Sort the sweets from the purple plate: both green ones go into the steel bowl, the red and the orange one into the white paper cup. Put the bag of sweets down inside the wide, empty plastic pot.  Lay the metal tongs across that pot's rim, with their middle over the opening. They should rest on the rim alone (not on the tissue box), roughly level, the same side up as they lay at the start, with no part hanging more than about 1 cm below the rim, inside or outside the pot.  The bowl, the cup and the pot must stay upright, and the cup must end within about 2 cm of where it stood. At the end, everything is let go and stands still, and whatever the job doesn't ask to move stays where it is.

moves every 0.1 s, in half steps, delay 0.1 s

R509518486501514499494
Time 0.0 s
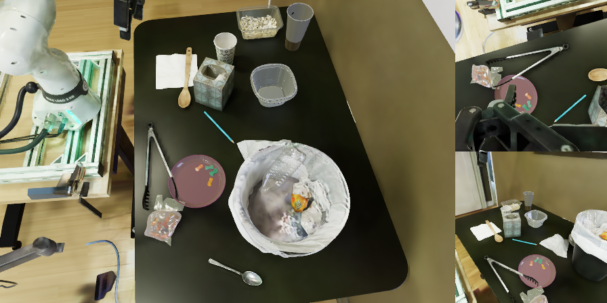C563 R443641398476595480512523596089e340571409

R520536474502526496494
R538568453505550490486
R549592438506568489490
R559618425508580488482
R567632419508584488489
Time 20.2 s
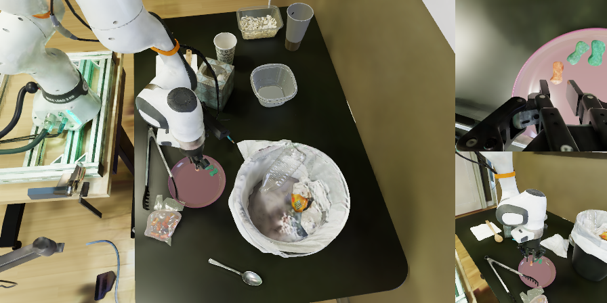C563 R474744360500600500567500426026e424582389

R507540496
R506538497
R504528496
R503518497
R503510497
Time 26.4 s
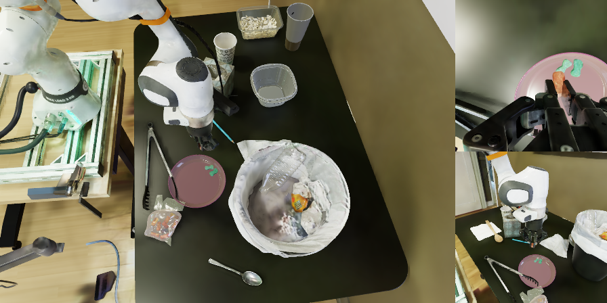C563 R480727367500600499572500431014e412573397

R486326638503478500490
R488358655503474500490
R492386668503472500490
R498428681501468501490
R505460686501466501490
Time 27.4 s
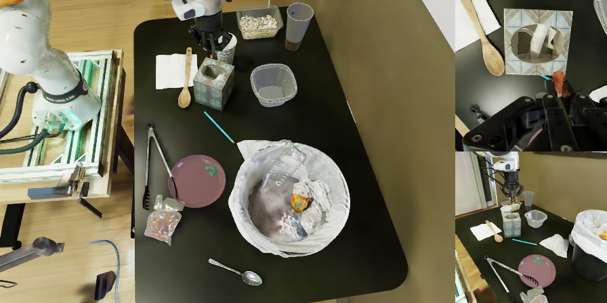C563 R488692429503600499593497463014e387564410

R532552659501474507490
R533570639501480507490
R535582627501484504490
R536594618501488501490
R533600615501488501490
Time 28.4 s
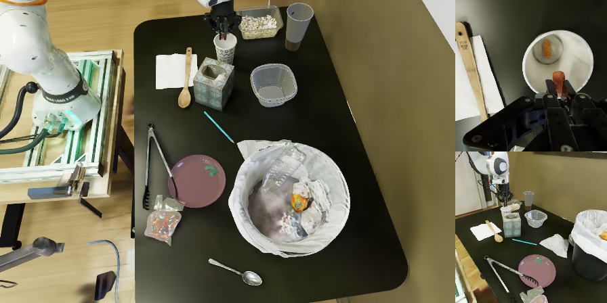C563 R495719477499600499599501486014e419579426

R515580516
R512572511
R511564509
R509540510
R508520512
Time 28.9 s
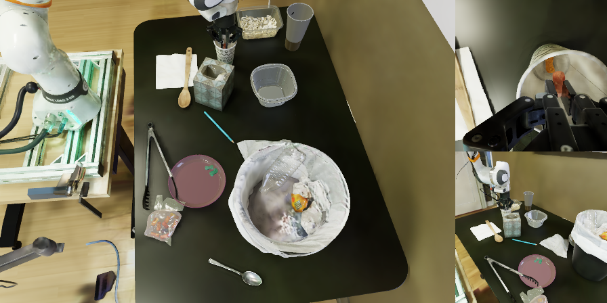C563 R496733478499600500599501486014e427587430

R506504510
R505502509
R504502507
R504502504
hold
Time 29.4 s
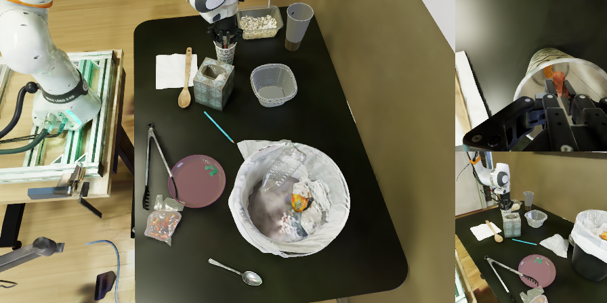C563 R497735479499600500599501487014e428588431

hold
hold
hold
hold
R500500500500500500514
R500498500500500500508
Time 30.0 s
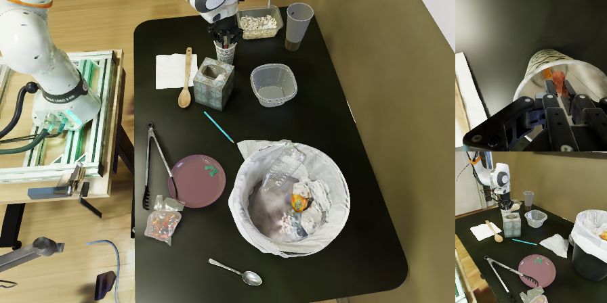C563 R497735480500600500599500487014e428589431

R500498500500500500508
R495502497
R495472497499496501500
R496444498499492501500
R494404487499486501500
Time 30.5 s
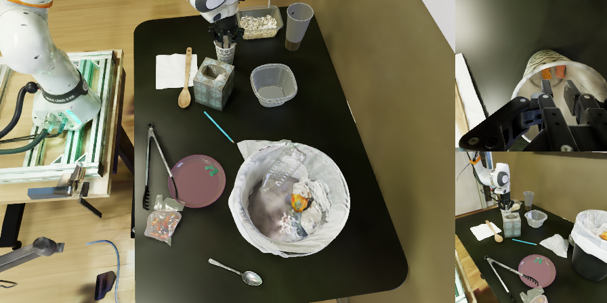C563 R498734480500600500599500487021e428588431

R489368475499480501500
R481352431498462504500
R470352388498446504500
R457372343500434506500
R448392319500430506500
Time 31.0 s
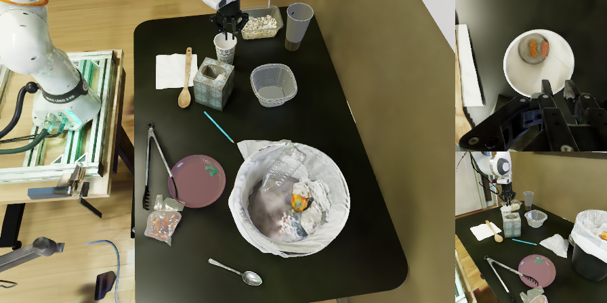C563 R501717476502600500600498502021e421580426

R444422338500434506500
R444444368500442506500
R443460398500446506500
R447468413501448507500
R452474414501450507500
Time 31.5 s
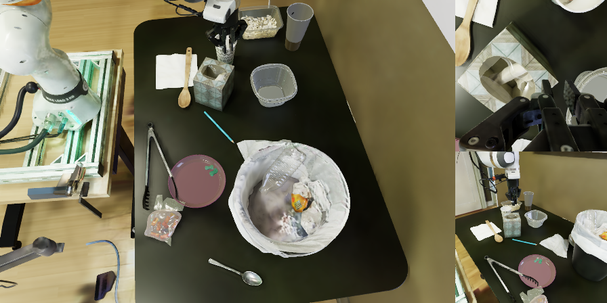C563 R499704446502600499591498542021e407570414

R457476410500450506500
R460478404501450504500
R461478406501450504500
R461480406501450504500
R463482407503450503500
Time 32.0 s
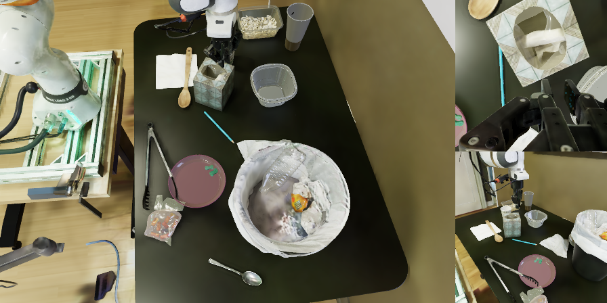C563 R497702430501600499574500567021e402568411

R463484410503452503500
R464484412503452503500
R465488413503450503500
R468490413504450502500
R468494413504450502500
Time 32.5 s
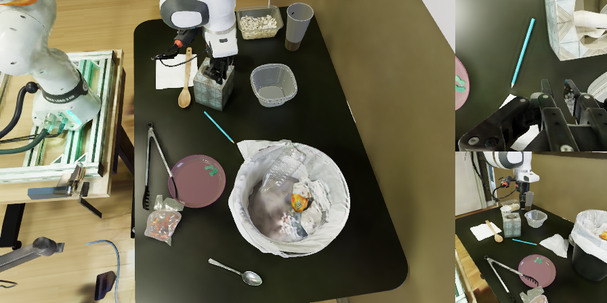C563 R495702414500600498554502584021e399567408

R469494415503450500500
R471504416504452499505
R473514419504454499505
R475522421504456499500
R477530424504456499500
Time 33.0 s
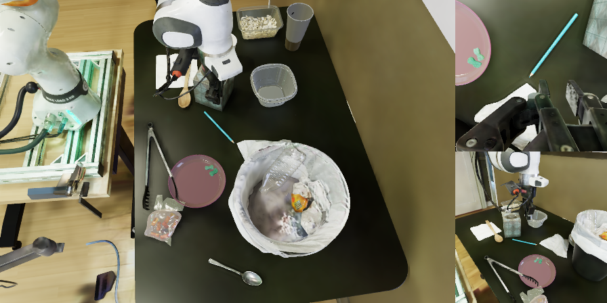C563 R492704395499600498525502597026e399567404

R481556410504454499500
R482580396504454499500
R482600387504458499500
R484612389503460500500
R488606406503466500500
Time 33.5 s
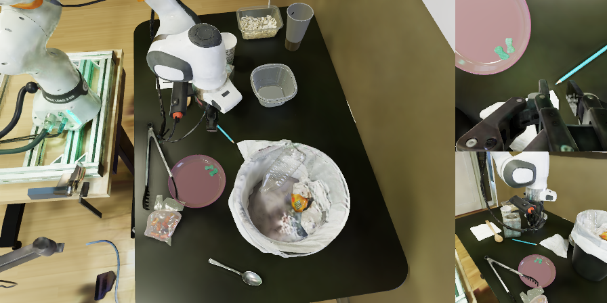C563 R489715376500600498499502600026e406570399

R497596422503470500500
R505572442504476499500
R510554457504482499500
R510530475504488499500
R512512489503492497500
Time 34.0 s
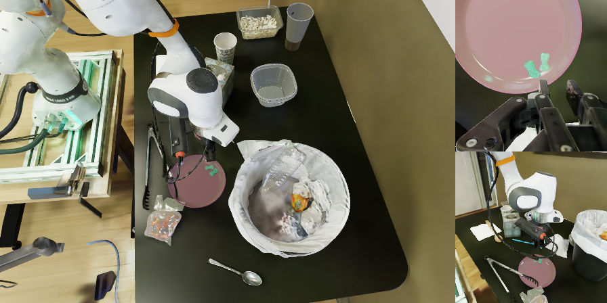C563 R486730362499600498485502599026e417577391

R511500501504494496500
R508494503504496496500
R507494502504496496500
R504494502503496497500
R501496499
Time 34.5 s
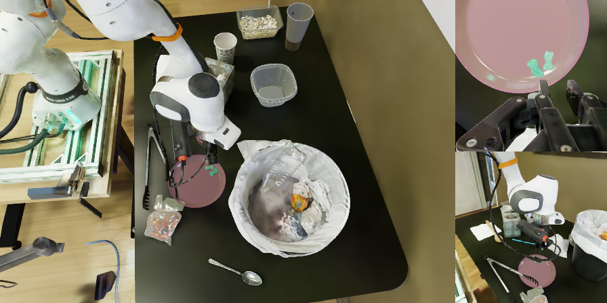C563 R487732361499600498483501599026e419579390

R500496500
hold
hold
hold
hold
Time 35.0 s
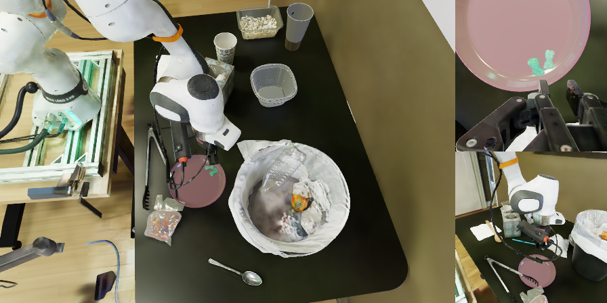C563 R488732361500600499482501598026e419579389

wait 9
R482522498
R468544494501502501500
R459564491
R455578486501504499500
R467578490
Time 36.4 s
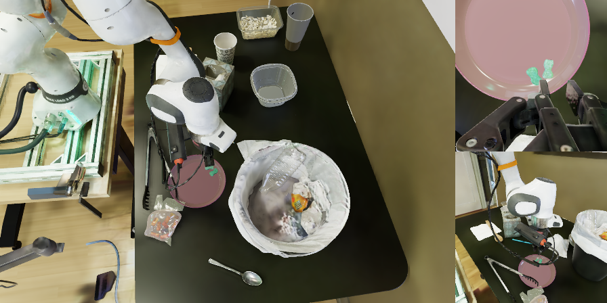C563 R484736360500600499483500599026e420579388

R478570493
R492562497
R499554499
R504550499
R507550499
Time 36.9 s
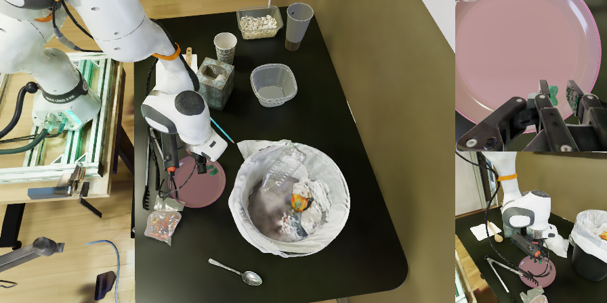C563 R479745359500600500484500599026e425584385

R510540496
R512532495
R513524494
R513520494
R516518497
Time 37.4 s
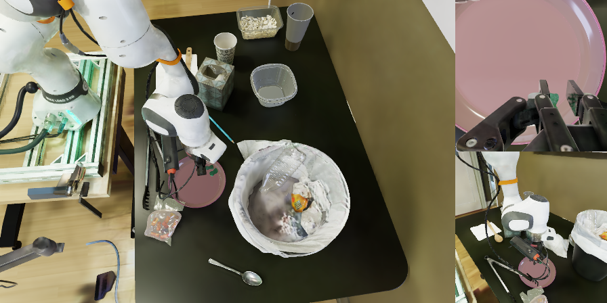C563 R478749360500600500484500599026e427587384

R516516497
R514514498
R513510499
R511508501
R511508501
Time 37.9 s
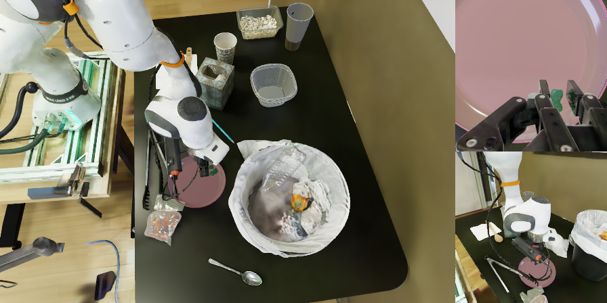C563 R480750359500600500484500599026e428588383

R507506502
R505506503
R504506502
R501506501
R501506501
R501506501
R501504501
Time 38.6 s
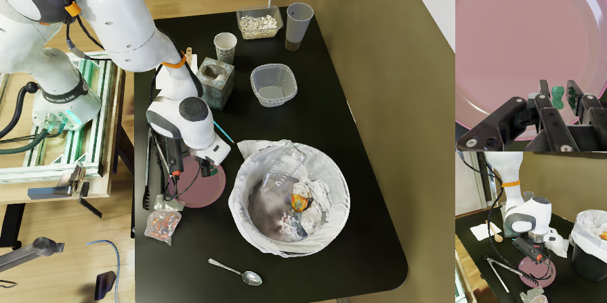C563 R481751359501600500484500599026e429589383

hold
hold
hold
hold
hold
R500500503500500503474
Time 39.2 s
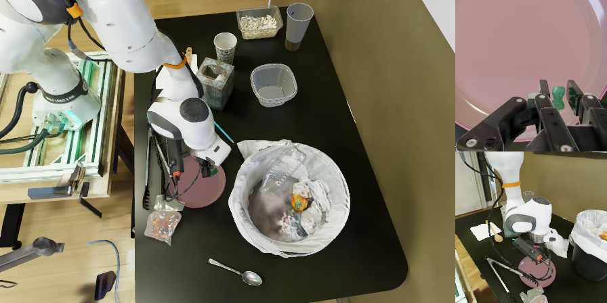C563 R482751359501600500484500599026e429589382

R500500503500500503474
R499500501500500503477
R496500498500502503487
R496500496500502503488
R496500496500502503488
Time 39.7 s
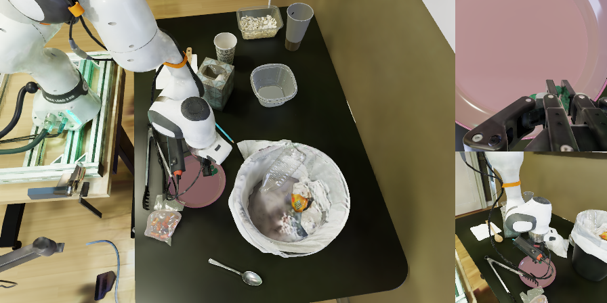C563 R482751360500600500483500599012e429589383

R497490497
R497478500
R499456501
R499436501
R499422501
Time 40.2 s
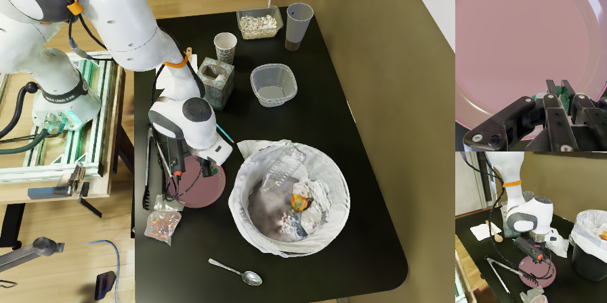C563 R482751359499600500484500599012e429589383

R496414504
R490432506
R484454509
R480472510
R478484509
